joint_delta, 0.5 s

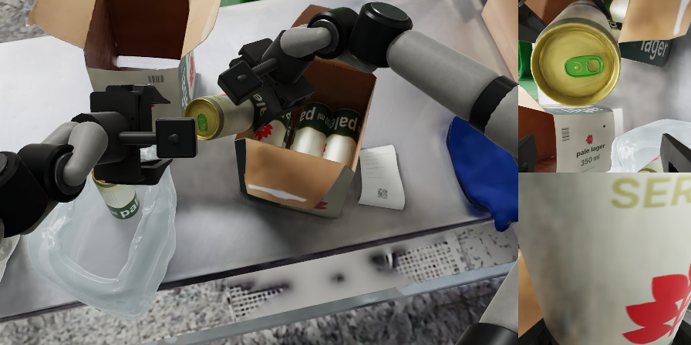R joints -78 44 -68 -85 27 -7 -71, 476 -48 310, -10 54 -84, 87 45 18, 56. L joints -110 67 -95 -113 38 -1 -37, 411 73 404, 38 -57 -73, -82 16 -55, 69. Camera -8 40 1100, 43 -10 -90, -22 -98 0

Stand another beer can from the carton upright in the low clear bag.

R499500502501502498500486 L480528492452545533551506
